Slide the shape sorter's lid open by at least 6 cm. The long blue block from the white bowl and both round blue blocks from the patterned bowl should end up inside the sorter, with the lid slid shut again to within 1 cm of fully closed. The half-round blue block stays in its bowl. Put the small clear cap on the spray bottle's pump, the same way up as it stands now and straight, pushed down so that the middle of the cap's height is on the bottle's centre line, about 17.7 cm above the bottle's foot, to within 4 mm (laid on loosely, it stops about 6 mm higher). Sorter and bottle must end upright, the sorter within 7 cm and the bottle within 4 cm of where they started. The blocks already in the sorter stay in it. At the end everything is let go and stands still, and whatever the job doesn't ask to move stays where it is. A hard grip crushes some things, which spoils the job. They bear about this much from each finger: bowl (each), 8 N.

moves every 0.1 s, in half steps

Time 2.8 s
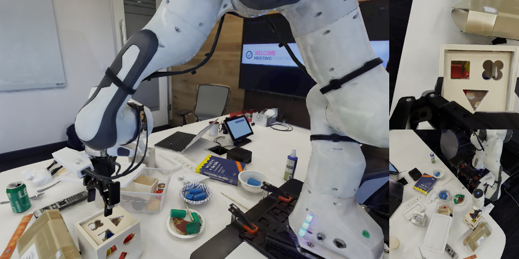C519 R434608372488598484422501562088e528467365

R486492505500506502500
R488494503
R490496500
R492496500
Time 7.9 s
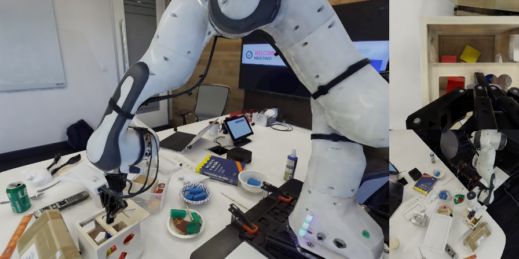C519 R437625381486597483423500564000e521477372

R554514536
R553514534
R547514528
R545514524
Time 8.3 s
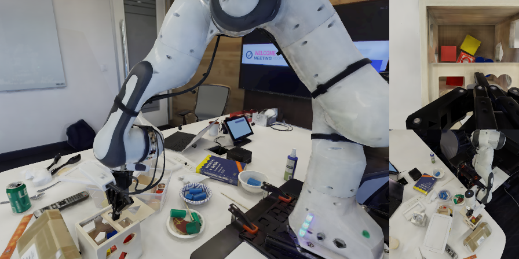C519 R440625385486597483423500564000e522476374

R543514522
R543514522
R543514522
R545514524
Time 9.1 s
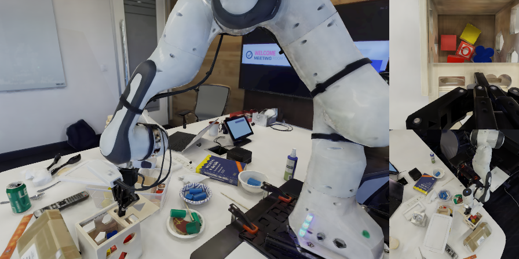C519 R443625389486597483423500564000e523475376

R530514509
R530514507
R530514507
R530514507
R530514507
R530514507
R530514507
R530514507
R530514507
R530514507
R516498503502498496540
R500484500502498496540
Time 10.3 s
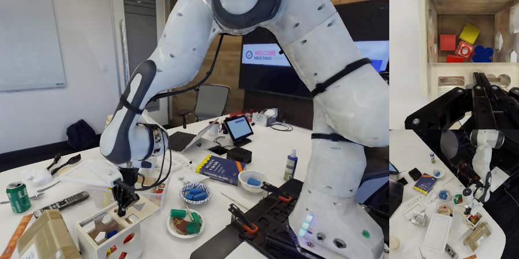C519 R443625389485597483423499564008e523475376

R523466513502500496540
R545448526502500496537
R570442541502504496527
R588438548502508494518
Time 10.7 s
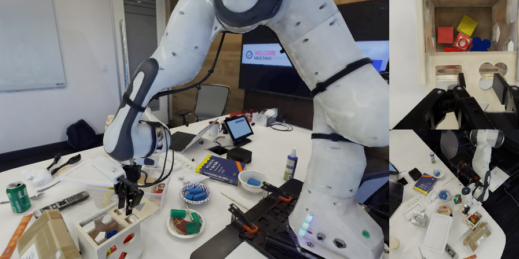C519 R446624393485598485425499566044e525473376

R600440550500514494509
R604444548500516496500
R606450544500518496500
R604454544502520498500
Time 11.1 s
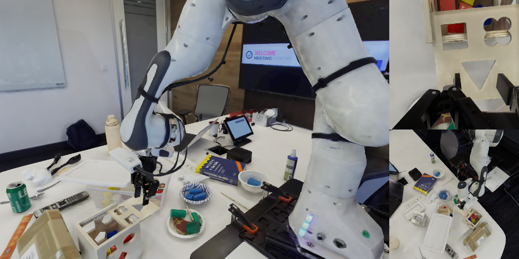C519 R457621401486598486430500571049e530468379

R602458544502522498500
R600460542502522498500
R598460542502522498500
R598460544502524498500
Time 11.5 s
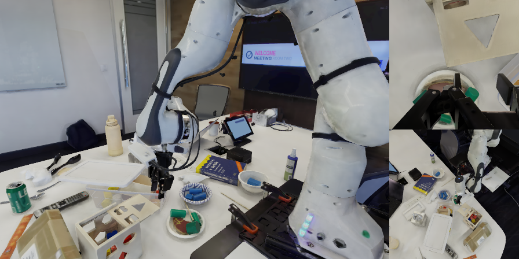C519 R471620410487599489439500580049e535464381

R596462544502524498500
R596462542502526498500
R594464542500528498500
R594466542500528498500
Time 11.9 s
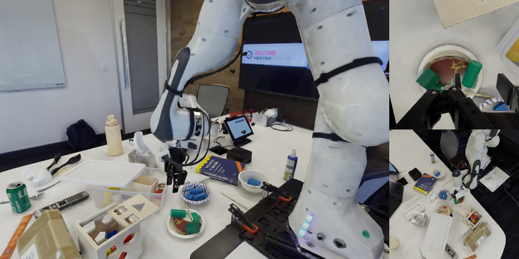C519 R483619419488599492450501587049e539461383

R592466542500530500500
R592466540500530500500
R590468540500530500500
R590468540500530498500
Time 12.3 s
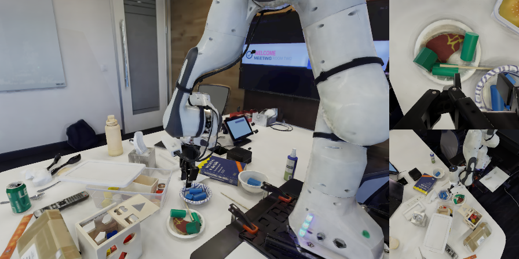C519 R496619427488599495464501593049e543460385

R588468540500530498500
R586468538500532498500
R584468536500534500500
R582468537500536500500
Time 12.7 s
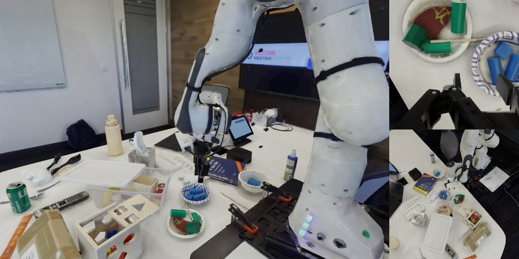C519 R508619436490600497477500597049e545459388

R582468537500536500500
R582470537500536500500
R580470535500536500500
R580470535498536500500
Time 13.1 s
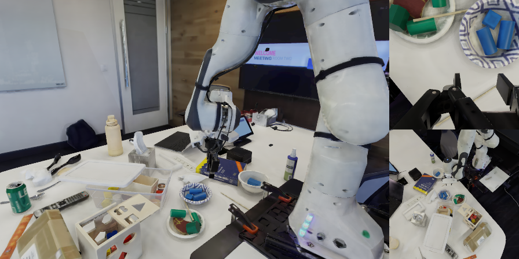C519 R521618444493600500492499600049e548458390

R578472535498536500500
R578472535498536500500
R575474533496536502500
R573476531496534502500
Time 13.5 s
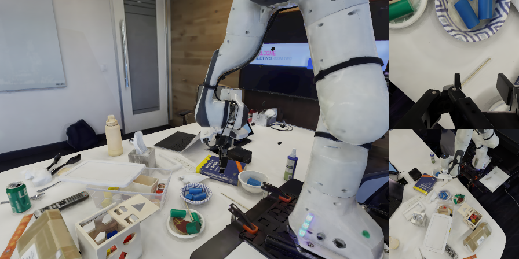C519 R531618451495600502507498600049e550458392

R573478531494534502500
R573480531494534500500
R571484531492534500500
R569486533492534500500
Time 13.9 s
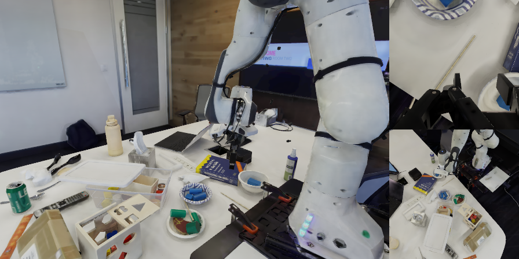C519 R546616460497600504524497597049e553458395

R568492537492532502500
R568496541492530502500
R568500543492530500500
R566504543492530500500
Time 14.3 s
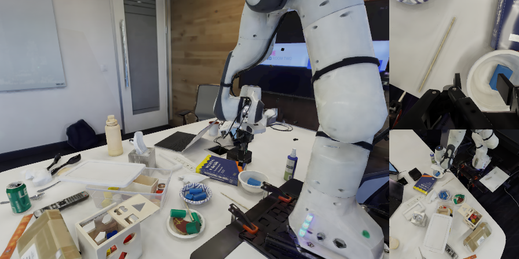C519 R558617467499600504536497593049e555460400

R564508543492530500500
R562512543492530502500
R562520545492528502500
R560524545492528502500
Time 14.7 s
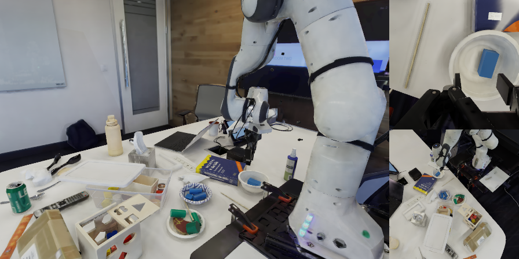C519 R568619473500600503546497589049e555463405

R537516532494520504500
R529522527494518504500
R519526523494516504500
R515528521494514506500
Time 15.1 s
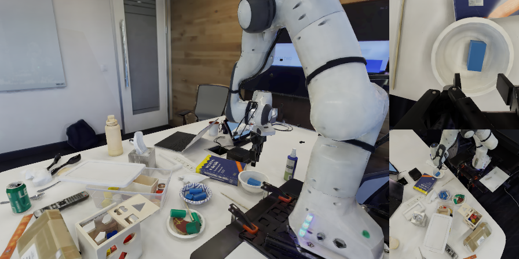C519 R577624478502600502555497584049e555468412

R507518516494510506500
R501518512496508506500
R494516508496506506500
R490514506496506508500
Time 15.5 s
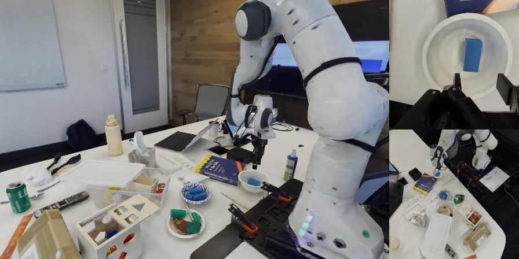C519 R579629480503600501557498582049e554472416

R492512506498504506500
R492508506498504506500
R494506506498504506500
R494504508498504506500
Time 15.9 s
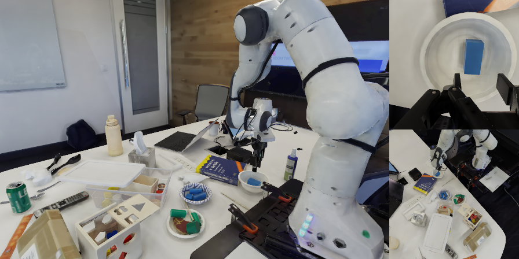C519 R579633480502600500559499581049e554475419

R494504508500504506500
R492498508500504506500
R492492508
R492488508
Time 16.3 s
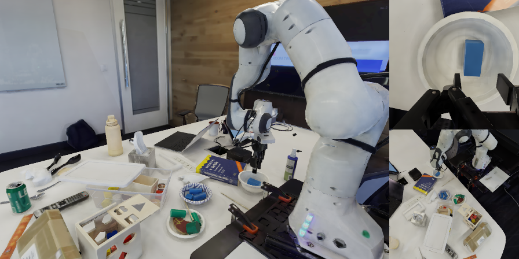C519 R580635480502600499560499580049e554477420

R490486506
R490484504
R490484504
R492484504
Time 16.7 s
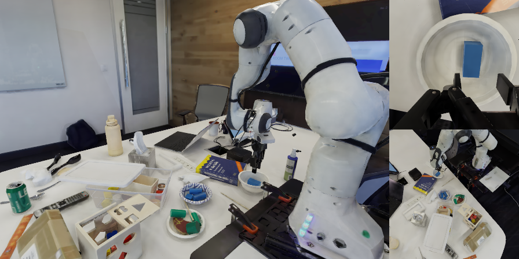C519 R580635481502600500560499580049e554477420

R492486500
R492486498
R492488496
R494492492
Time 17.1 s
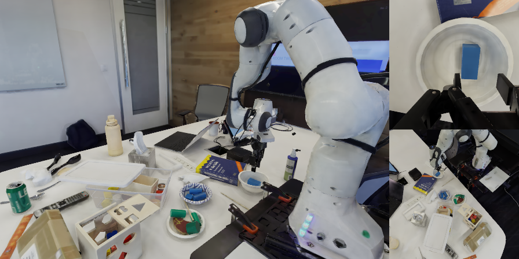C519 R579634482501600501560499580049e555476420

R498496492
R500498490
R502500490
R502500494
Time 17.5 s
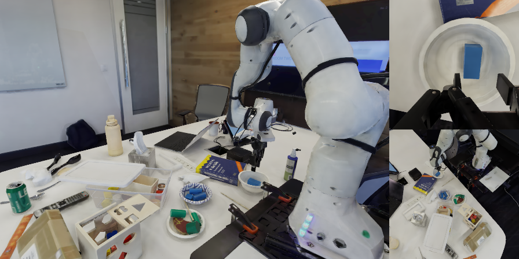C519 R579633481500600500561500580049e555475419

hold
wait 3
R502524502
R504548504500504500500
R508570508
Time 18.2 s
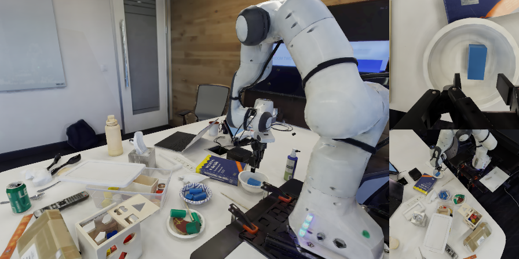C519 R577634480498600499561502579049e556476420

R515582513502506496500
R519576521502506494500
R519572523504504492500
R515566523504502492500
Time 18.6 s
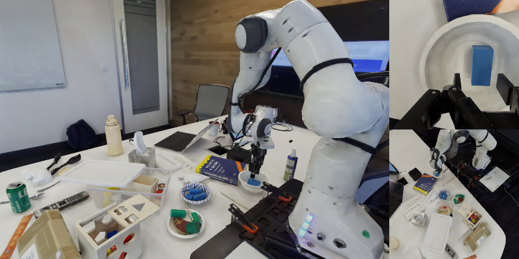C519 R578641479497600497563504578049e557481424

R513558523506502494500
R513554521506502494500
R515548519506500494500
R515544517504500494500
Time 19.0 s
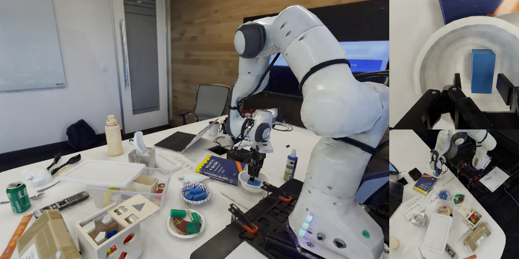C519 R578647480497600498563503578049e557485427

R515544517504500494500
R513544517504502494500
R513542517504502494500
R513538515504500494500
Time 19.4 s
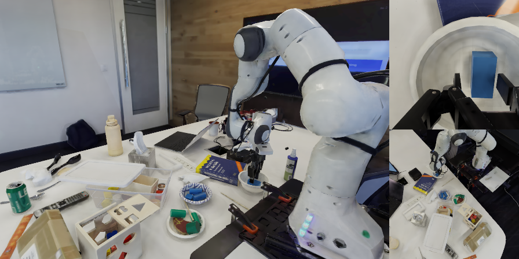C519 R578649480497600498563504578049e557487429

R515532515504500494500
R515528513506500494500
R515526513506502494500
R513524513504502494500
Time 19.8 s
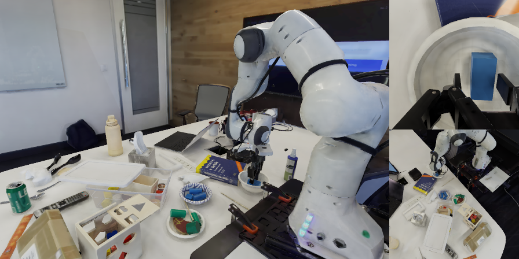C519 R578650481497600498563503578049e557489429

R513524511504502494500
R510522510504500494500
R508518508
R504510504
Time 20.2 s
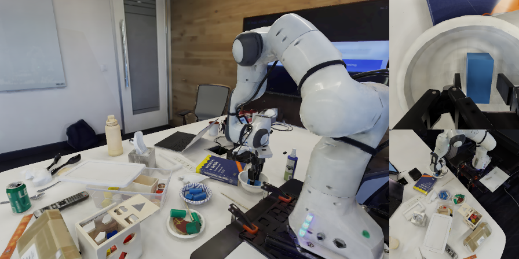C519 R580653482500600500563500578049e556491430

R502502504
R500496502
R498494502
R498494500
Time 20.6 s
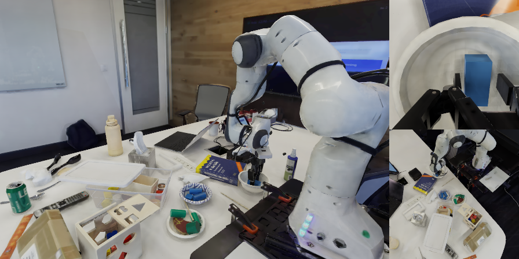C519 R580654482501600500563500578049e556492431

R498494498
R500494496
R500494496
R500494496
R500494496
R498494496
R498494496498500502460
R498494496498500502460
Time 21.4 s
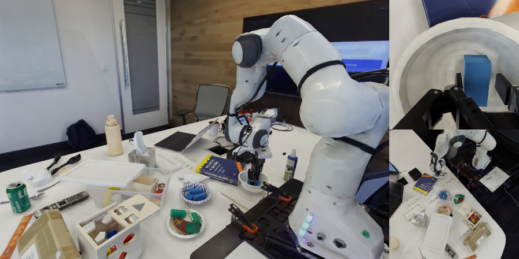C519 R580653482500600500563500578046e556492431

R500496496498500502460
R500498494498500502464
R500498494498500500471
R498500496498500500471
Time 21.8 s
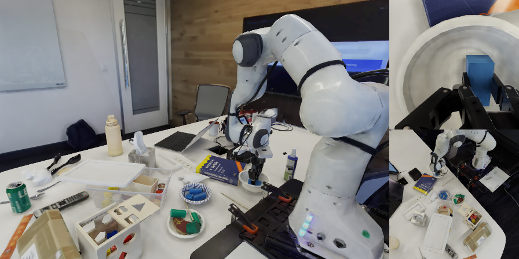C519 R580653482500600500563500578029e556492431

R496500498498500500471
hold
hold
hold
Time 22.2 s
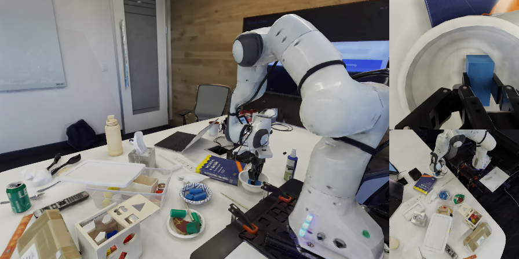C519 R580653482500600500563500578029e556491430

hold
R500454500
R500410500
R488372491500494500490
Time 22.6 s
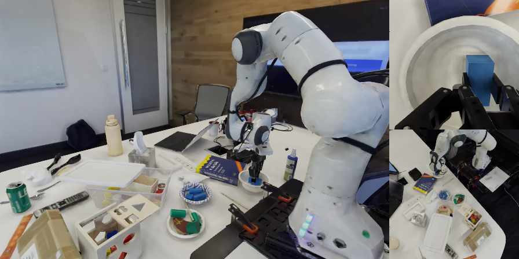C519 R580650483501600499562500578029e555489429

R471350477500488502490
R448354454500482504490
R431366437500480502490
R427396431500480502490
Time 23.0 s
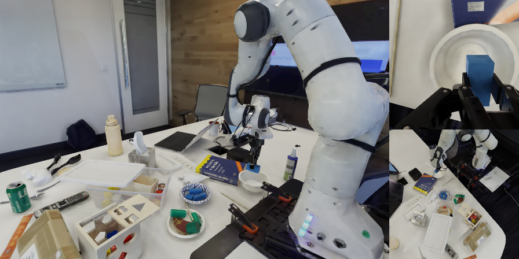C519 R573628479500600499553500585029e553472414

R427418431500482502490
R431440437500482502490
R435452443502482500490
R436458449502482500490
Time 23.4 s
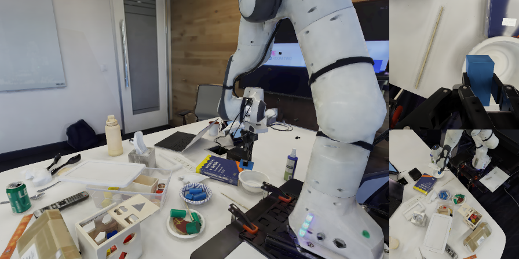C519 R562619469500600498543502590029e553462403

R434462451504482500490
R432466455504482500490
R430470457506482500490
R430474459508480500490
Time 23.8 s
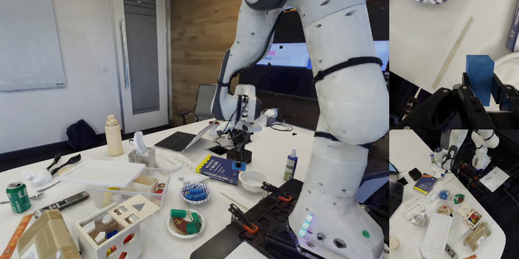C519 R552616460500600496534504594029e553458396

R430476461508480500490
R430480465510480502490
R429482467510480502490
R427484469510478502490
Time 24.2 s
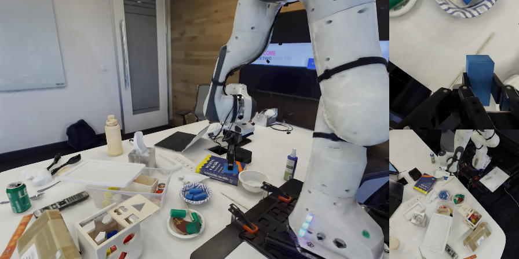C519 R541615451500600495522504597029e552456389

R425486467510478502490
R421490467510478502490
R421490467510478502490
R419492467510478502490
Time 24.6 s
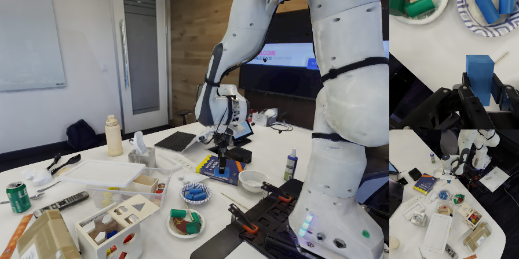C519 R529614441501600495507505600029e551455384

R419492467510478504490
R417492468510476504490
R417492468510476504490
R417492468510476504490
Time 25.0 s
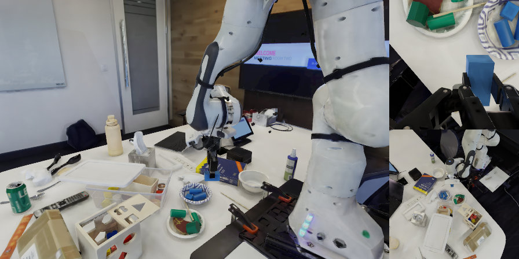C519 R518614433502600496493504600029e549454380

R413492468510478506490
R411492468508478506490
R407492470508478506490
R405492472508478506490
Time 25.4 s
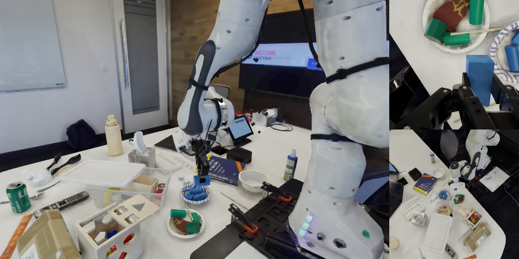C519 R508614424502600496480504598029e547454376

R403494470508478504490
R405496468506478504490
R404500466506478504490
R404504464504478502490
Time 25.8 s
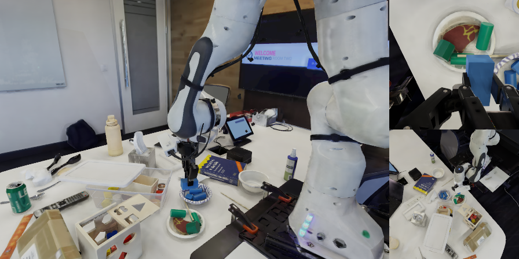C519 R496612416500600498467502594029e546455372

R404506464504478500490
R404510464504478500490
R404512464504478500490
R404514462504478500490
